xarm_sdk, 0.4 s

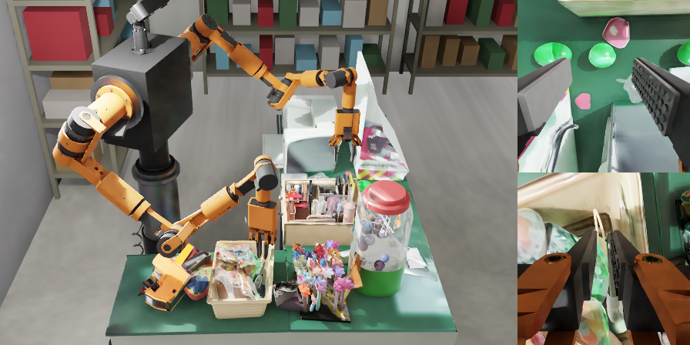R 461 -192 90, 0 0 -100, 100 4 0, 12. L 584 337 139, 2 -4 -100, -94 -34 -1, 51. Camera 918 -1473 1317, -28 77 -56, 94 34 0
right.set_servo_cartesian([461.1, -192.3, 90.1, -179.8, 0.1, 92.2])
right.set_gripper_position(138)
left.set_servo_cartesian([584.5, 336.7, 138.6, -179.7, -2.7, -70.0])
left.set_gripper_position(598)

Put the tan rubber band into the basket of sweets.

right.set_servo_cartesian([460.6, -192.8, 117.3, -179.7, 0.2, 92.3])
right.set_gripper_position(139)
left.set_servo_cartesian([584.7, 336.8, 138.4, -179.6, -2.7, -70.1])
left.set_gripper_position(617)
